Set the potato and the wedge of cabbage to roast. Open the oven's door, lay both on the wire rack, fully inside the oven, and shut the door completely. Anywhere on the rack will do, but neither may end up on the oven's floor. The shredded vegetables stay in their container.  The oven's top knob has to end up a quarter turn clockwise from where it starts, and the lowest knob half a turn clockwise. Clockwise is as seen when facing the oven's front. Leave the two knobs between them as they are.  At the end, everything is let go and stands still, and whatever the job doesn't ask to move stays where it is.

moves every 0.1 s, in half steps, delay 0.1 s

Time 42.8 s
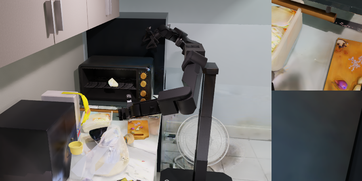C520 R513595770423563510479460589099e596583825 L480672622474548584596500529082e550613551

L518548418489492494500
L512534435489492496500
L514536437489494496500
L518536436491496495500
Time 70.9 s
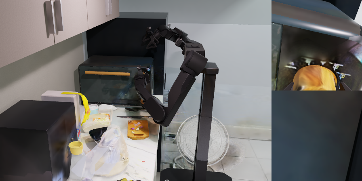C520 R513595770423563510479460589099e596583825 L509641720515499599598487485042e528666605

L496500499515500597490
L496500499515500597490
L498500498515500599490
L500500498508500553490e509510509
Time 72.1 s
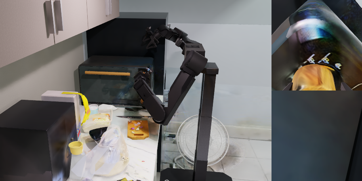C520 R513595770423563510479460589099e596583825 L509641720516500599569571489048e529667607

L492502449
L491514429498500488500
L490524421494500477500
L493524444493498481500
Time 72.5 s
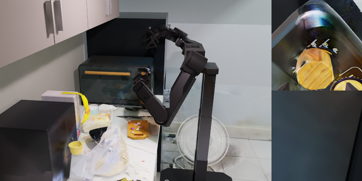C520 R513595770423563510479460589099e596583825 L508642711516498599574566489053e531666601

L491546467491496479500
L495564481489498471500
L496560486490498477500
L496564490489498480500
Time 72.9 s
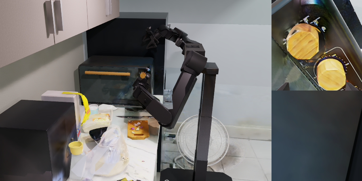C520 R513595770423563510479460589099e596583825 L507649705515501599584552487053e536666595

L499568496488500478500
L503566495490500475500
L502570498490498473500
L504572499490500473500
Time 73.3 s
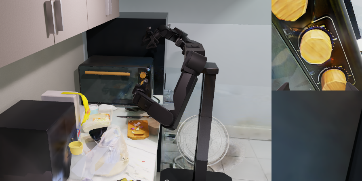C520 R513595770423563510479460589099e596583825 L506661705514505599591538486053e538667595

L502566500490500477500
L502568500488498476500
L504570501490498473500
L507564503492500477500
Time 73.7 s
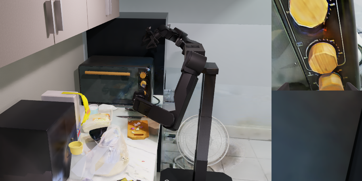C520 R513595770423563510479460589099e596583825 L505673704513510599596522485053e540669595

L507564503492500475500
L503558504492500477500
L503556504493500479500
L505542503494500485500
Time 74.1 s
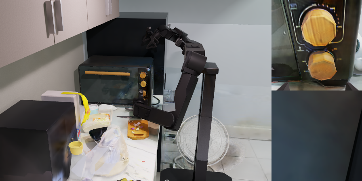C520 R513595770423563510479460589099e596583825 L506685704514513598599506485053e541670597

L504522501491494455500
L507506503489490419500
L506518501482490414500
L510518498482492410500
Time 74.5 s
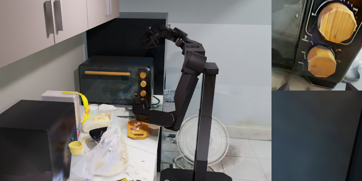C520 R513595770423563510479460589099e596583825 L505686705514512598593463492053e541671598

L514514498482492414500
L511506492483492418500
L518492497487492417500
L520490501487492417500
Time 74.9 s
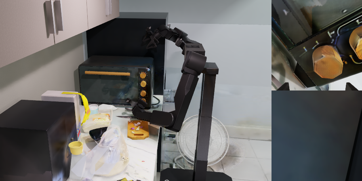C520 R513595770423563510479460589099e596583825 L504690705513514598547412507053e541670596

L518486501489492417500
L514486500489492417500
L510484511495496456500
L507484519e517520520
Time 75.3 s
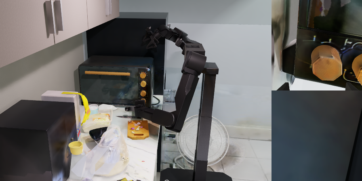C520 R513595770423563510479460589099e596583825 L506691706515515598487402517053e542670596

L507490519e522524525
L508484525
L507490521
L502490516
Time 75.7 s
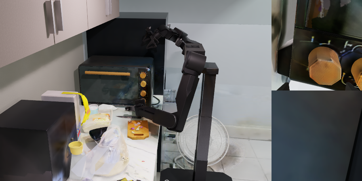C520 R513595770423563510479460589099e596583825 L507691708515514598485403517053e545673599

L502492514
L502492516e511514519
L503494518e514516522
L501490518
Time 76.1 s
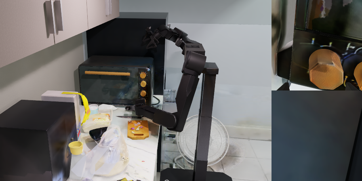C520 R513595770423563510479460589099e596583825 L507691711516515598486402517053e545674601

L503496508
hold
hold
hold
L500498502
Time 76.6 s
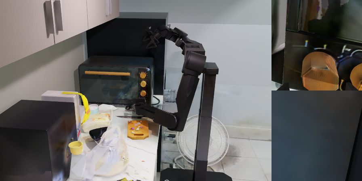C520 R513595770423563510479460589099e596583825 L507690712516514598486402516053e546676603

L501498506
L502500512
L503500520
L506498523
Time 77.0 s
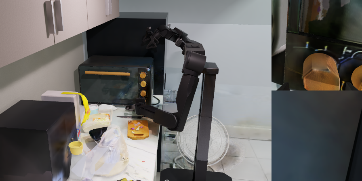C520 R513595770423563510479460589099e596583825 L507690713515514598487402516053e546676604

L503502522
L503504518
L503506518
L503504518e503508518
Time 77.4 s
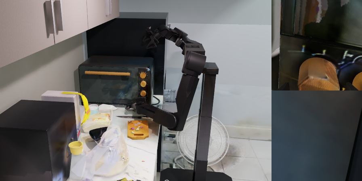C520 R513595770423563510479460589099e596583825 L508690716515514598486402516053e547677606

L501504520
L499500516
L499504506
L496506501
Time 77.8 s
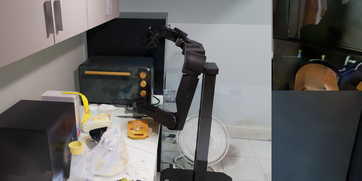C520 R513595770423563510479460589099e596583825 L509690719516513598487402516053e547678609

L498504500
L498504500
hold
hold
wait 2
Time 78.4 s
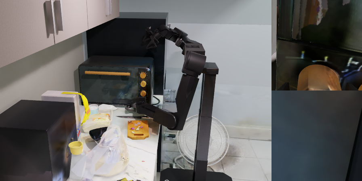C520 R513595770423563510479460589099e596583825 L509691719515514598487402516053e547678609

hold
L500500502500500500479
L500500502500500500479
L500500500500500500488
L500502500498500500492
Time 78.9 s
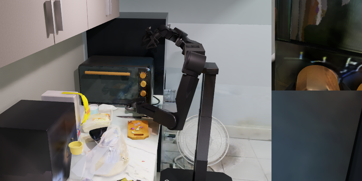C520 R513595770423563510479460589099e596583825 L508691719515513598487402515041e547678609

L500502500498500500492
L500502500498500500492
L500502500507506543490
L500502500514512587490
L500504500515514595490
L500506500513516595490
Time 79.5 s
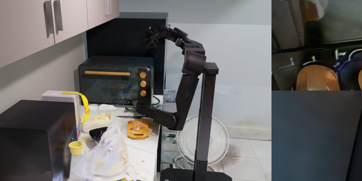C520 R513595770423563510479460589099e596583825 L509690719514514598530405509041e546677608

L500506500515516595490
L500506500515516595490
L498506500513516593490
L498504498515514593504
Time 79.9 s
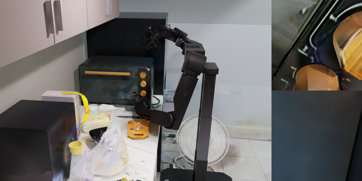C520 R513595770423563510479460589099e596583825 L509690719515514598588452494039e541675608

L496504499517514593500
L494502499515512593500
L496502499513512595500
L498500498511514597500
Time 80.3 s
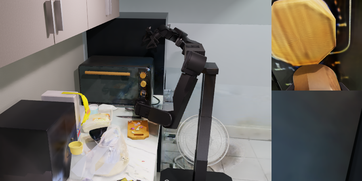C520 R513595770423563510479460589099e596583825 L509691720515511598596523482038e540675609

L500498500512516599500
L500496498512516599500e479480481
L502496498511516597500e486486486
L502496498513514597500
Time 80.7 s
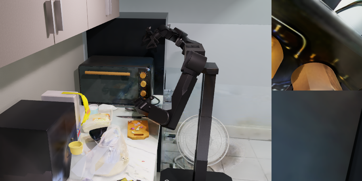C520 R513595770423563510479460589099e596583825 L509691720515512598551584482039e536671605

L502496498506508554490
L502498498499504508490
hold
hold
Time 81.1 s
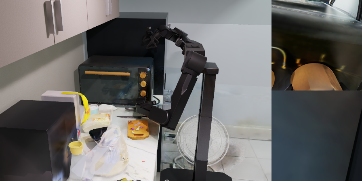C520 R513595770423563510479460589099e596583825 L509691720514512598519597485040e536671604

hold
hold
hold
hold
hold
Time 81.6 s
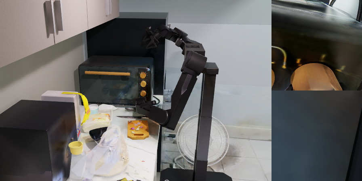C520 R513595770423563510479460589099e596583825 L509691720515513598521597484040e535670604

hold
hold
hold
L499500496500500500514
L499500494500500500512
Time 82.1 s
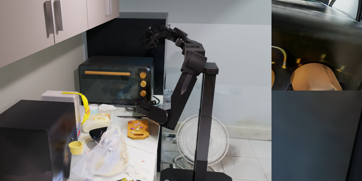C520 R513595770423563510479460589099e596583825 L509691720516513598521596484041e535670604

L496496472500498502510
L497490456
L492480436
L489478433
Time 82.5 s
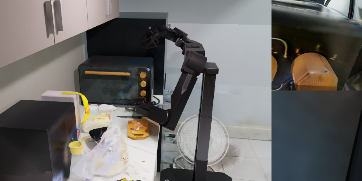C520 R513595770423563510479460589099e596583825 L508691713516516597519596481050e535667599

L493478442
L499484470
L500456474
L501422465506500497500
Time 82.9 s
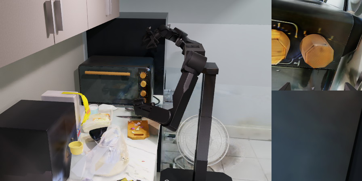C520 R513595770423563510479460589099e596583825 L506687703516516597519596481050e536663590

L498434472
L495466491505498505500
L499490506
L504492510e495500505
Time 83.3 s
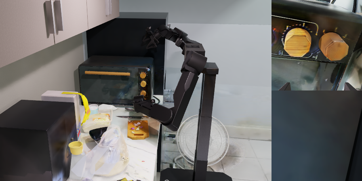C520 R513595770423563510479460589099e596583825 L505680697515516598519596481050e537658584

L504492510e495500505
L504494510
L501496506
L501496506
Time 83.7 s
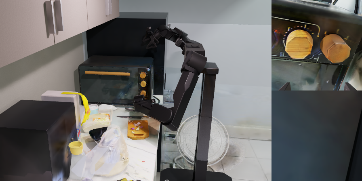C520 R513595770423563510479460589099e596583825 L506679698515515598519596482050e536658584

L501496506
L501498504
hold
hold
hold
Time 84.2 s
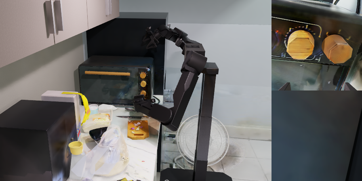C520 R513595770423563510479460589099e596583825 L506679698515515598519597483050e536659584

hold
hold
hold
hold
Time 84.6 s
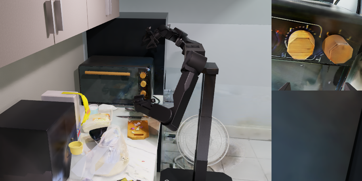C520 R513595770423563510479460589099e596583825 L506679698515514598519597483050e536659585

hold
hold
hold
hold
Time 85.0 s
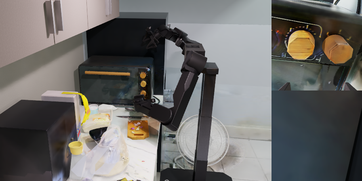C520 R513595770423563510479460589099e596583825 L506679698515514598519597483050e536659585

hold
hold
hold
hold
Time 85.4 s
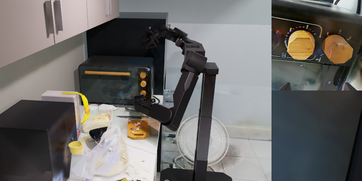C520 R513595770423563510479460589099e596583825 L506679698515514598519597483050e536659585

done
